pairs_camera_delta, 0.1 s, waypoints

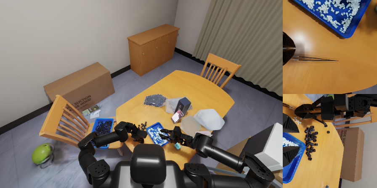R 161 322 965, -75 -2 66, 52 -64 57, 26. L 7 437 1056, 39 76 52, -49 65 -57, 2. Camera 1109, -1 -67 -75

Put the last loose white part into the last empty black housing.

R: position x=+0 y=+0 z=+0 rotation rx=+0.4 ry=+0.0 rz=+0.1 grip=+1 | L: position x=-72 y=-57 z=+33 rotation rx=-2.1 ry=-6.3 rz=-21.8 grip=-2
